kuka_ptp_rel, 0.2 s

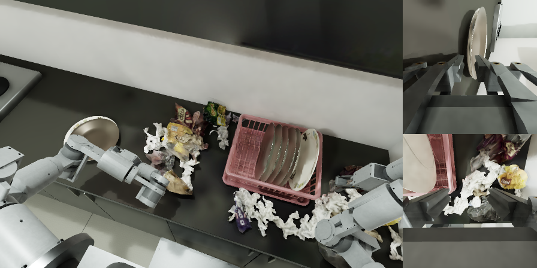R joints 147 -101 -51 -112 -46 139 -42, 446 -372 212, 16 0 -99, 1 -100 0, 67. L joints 47 71 0 -91 -28 131 106, 390 523 47, 29 85 -43, 14 41 90, 21. Camera 15 -10 981, 53 18 -83, 33 -94 0

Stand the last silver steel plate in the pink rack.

R: GRIP(68.4)
L: PTP_REL {A1 -0.16, A2 0.00, A3 0.00, A4 0.15, A5 -0.08, A6 -0.08, A7 0.14}
L: GRIP(22.6)
